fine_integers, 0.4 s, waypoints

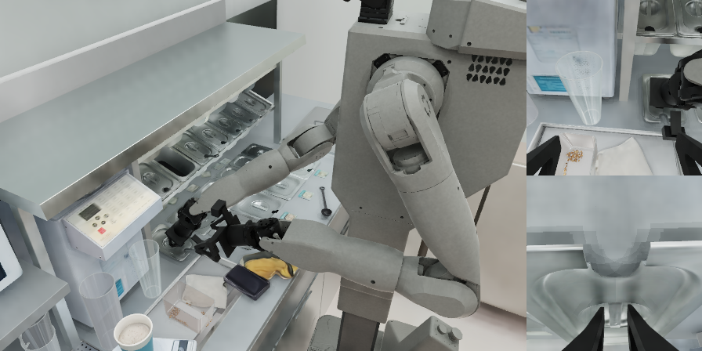R 658 92 20, 51 -6 -86, 12 99 0, 18. L 439 234 236, 92 -4 -39, -4 -100 1, 89. Camera -34 1020 1061, 30 -77 -56, -93 -36 0
65774,9215,2017,1532,25929,-426,1801,43942,23355,23628,25976,-480,17183,8921

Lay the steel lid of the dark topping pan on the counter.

65614,9199,1758,1503,26005,-447,2007,43943,23355,23628,25969,-480,17194,8917
